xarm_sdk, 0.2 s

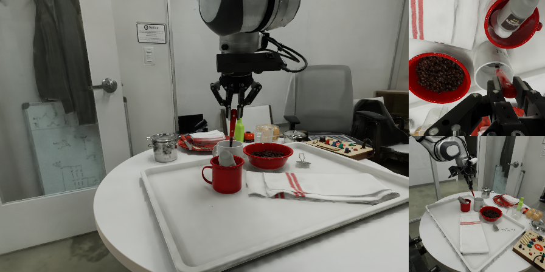R 622 131 203, 25 -12 -96, 45 90 1, 18. Camera 117 497 310, 85 -46 -26, -48 -87 -3
arm.set_servo_cartesian([621.6, 130.8, 203.2, 179.7, 15.9, 153.4])
arm.set_gripper_position(183)

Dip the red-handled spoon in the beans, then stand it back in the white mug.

arm.set_servo_cartesian([635.7, 125.0, 178.8, 180.5, 16.7, 153.4])
arm.set_gripper_position(3)
